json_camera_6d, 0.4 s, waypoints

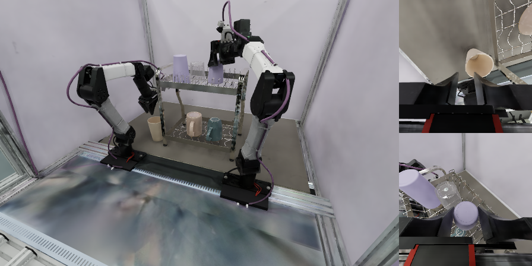R 75 -337 864, -54 -20 82, 83 -29 47, 65. L -280 -123 1018, 25 68 68, 77 28 -57, 42. Camera 584, 0 -86 -51
{"right": {"position": [0.075, -0.337, 0.864], "rotation": [-0.143, -0.935, -0.326, 0.831, -0.292, 0.474], "gripper": 0.065}, "left": {"position": [-0.280, -0.123, 1.018], "rotation": [0.582, -0.672, 0.458, 0.773, 0.283, -0.568], "gripper": 0.042}}

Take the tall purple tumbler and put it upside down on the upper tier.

{"right": {"position": [0.076, -0.338, 0.862], "rotation": [-0.145, -0.934, -0.327, 0.826, -0.296, 0.480], "gripper": 0.083}, "left": {"position": [-0.282, -0.086, 1.043], "rotation": [0.584, -0.672, 0.456, 0.771, 0.283, -0.570], "gripper": 0.042}}
